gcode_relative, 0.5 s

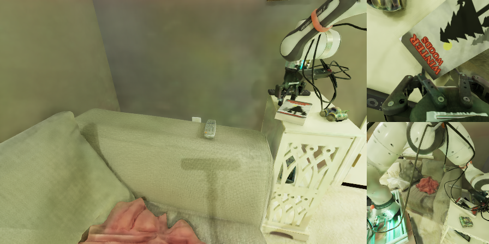R 639 -325 15, 1 -1 -100, 37 93 0, 61. Camera 288 502 391, 71 -48 -51, -58 -81 -5

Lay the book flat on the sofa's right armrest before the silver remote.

G91 G1 X-24.8 Y29.6 Z-0.2 A0.0 B0.0 C0.0 S62.1
